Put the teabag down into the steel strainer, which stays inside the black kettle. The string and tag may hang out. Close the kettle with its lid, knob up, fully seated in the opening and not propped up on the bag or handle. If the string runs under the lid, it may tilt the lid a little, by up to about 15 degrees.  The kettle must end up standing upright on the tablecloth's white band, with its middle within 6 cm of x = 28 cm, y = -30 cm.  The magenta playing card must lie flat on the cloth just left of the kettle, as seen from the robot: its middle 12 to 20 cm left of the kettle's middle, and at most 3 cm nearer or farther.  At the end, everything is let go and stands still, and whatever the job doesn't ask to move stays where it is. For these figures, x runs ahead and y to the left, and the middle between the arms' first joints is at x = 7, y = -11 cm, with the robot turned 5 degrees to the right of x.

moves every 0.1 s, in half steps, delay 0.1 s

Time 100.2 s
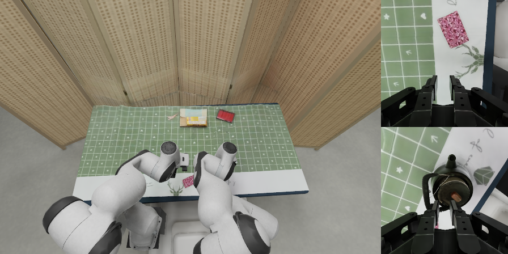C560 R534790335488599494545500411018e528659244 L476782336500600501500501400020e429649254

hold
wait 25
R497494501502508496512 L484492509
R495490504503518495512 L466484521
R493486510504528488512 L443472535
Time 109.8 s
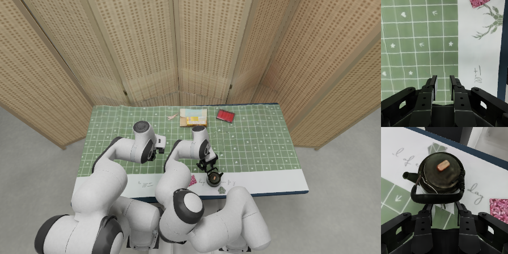C560 R529801344523589461412502453030e492686266 L447768354500600501499501400020e428651249

R501520507502500505470
R500516509502500505471
R499516511502500505485
R499516511502500505492
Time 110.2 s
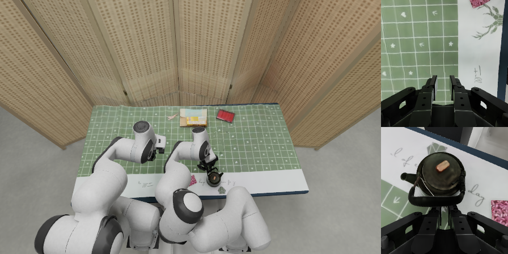C560 R530803343523589461412502453008e491687266 L448768354500600501499501400020e428651249

R499516511502500505492
R502512508500500504492
R502510508
R502508505
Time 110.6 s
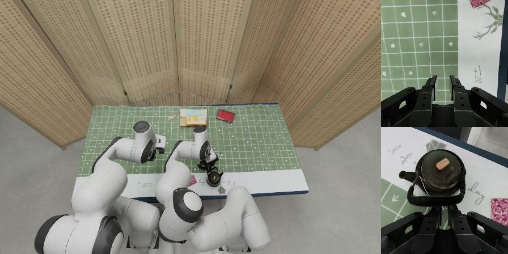C560 R530803344521590461412500453008e491687267 L448768354500600501499501400020e428651249

R500506504
R501506503
R495504504
R491504504
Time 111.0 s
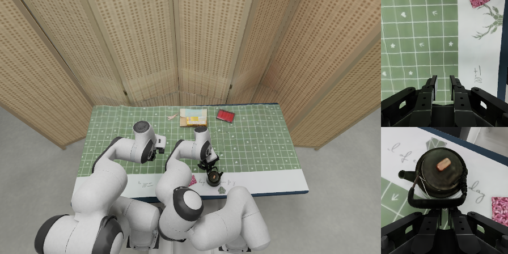C560 R530804345519590461411499454008e491687267 L448768354500600501499501400020e428651249

R486504506
R480504507
R477502508
R476500510
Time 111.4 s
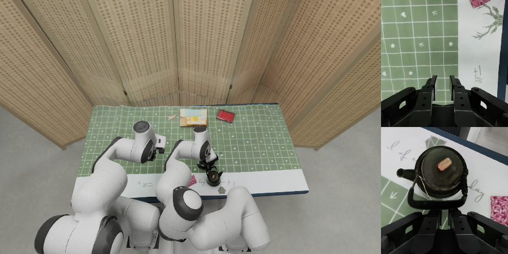C560 R528804345520590461412499453008e491687268 L448768354500600501499501400020e428651249

R476500510
R476498510
R479498509
R483496507500504496492
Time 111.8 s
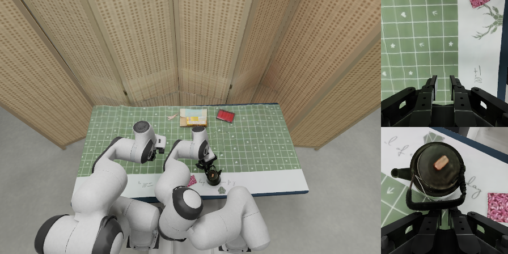C560 R527805346520590462413498452008e491687268 L448768354500600501499501400020e428651249

R488494505500504496492
R491494504500504496492
R492494502498504495492
R492494502498504495492
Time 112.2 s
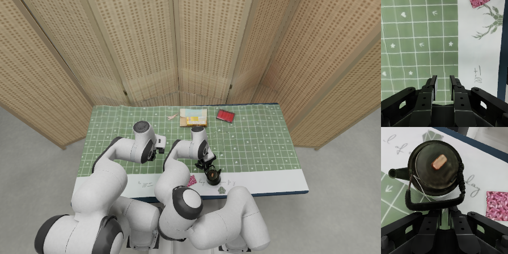C560 R526805346520590462413498451008e491687268 L448768354500600501499501400020e428651249

R492494502498504495492
R496494503
R502496501
R508496502
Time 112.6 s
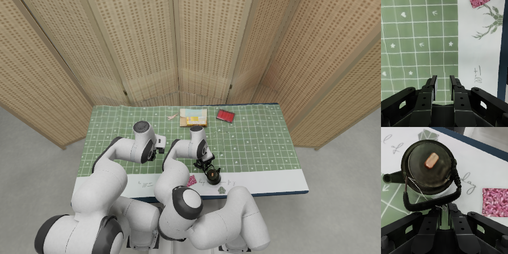C560 R523805346519590461411499454008e491687268 L448768354500600501499501400020e428651249

R511498501
R511498501
R508498502
R506496501
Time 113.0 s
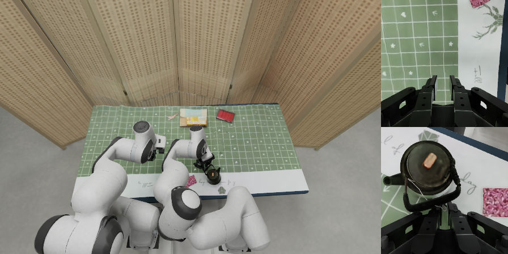C560 R524805346520590461411500454008e490688268 L448768354500600501499501400020e428651249

R504496500
R503496499
hold
hold
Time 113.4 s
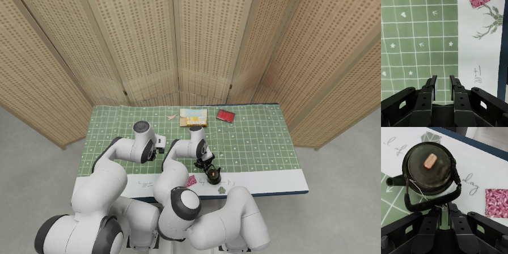C560 R525804347521589461412501453008e490689268 L447768354500600501499501400020e428651249

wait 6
R501500494
R505498491
R508498489
R512496486
R513496484
R515496481
R511498483
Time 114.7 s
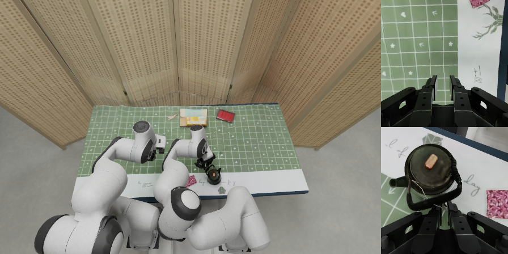C560 R526804347522589461411501454008e490689268 L448768354500600501499501400020e428651250

R507498483
R504500484
R503500486
R503500486
